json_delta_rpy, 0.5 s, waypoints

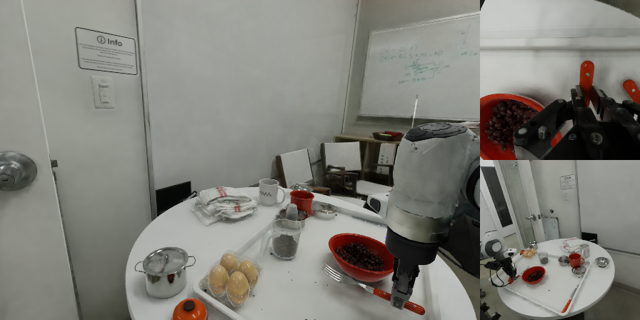R 421 110 54, -1 -14 -99, -6 99 -14, 15. Camera 422 612 424, 62 -74 -24, -76 -64 3

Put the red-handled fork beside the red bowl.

{"arm": {"position": {"x": 7.1, "y": 2.1, "z": -23.8}, "rotation": {"roll": 0.2, "pitch": -0.9, "yaw": 0.5}, "grip": 0.01}}
